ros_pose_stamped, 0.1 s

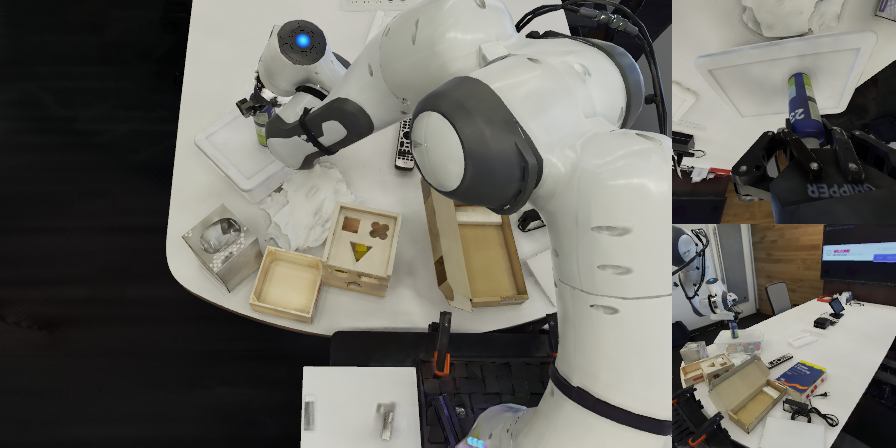R 657 429 231, 41 29 -87, -58 82 0, 49. Camera -10 293 1008, 45 -2 -89, -1 -100 1
pose: {position: {x: 0.6573, y: 0.4293, z: 0.2309}, orientation: {x: -0.293, y: 0.921, z: 0.077, w: 0.246}}
gripper: {position: 0.0486}

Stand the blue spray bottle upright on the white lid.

gripper: {position: 0.0149}
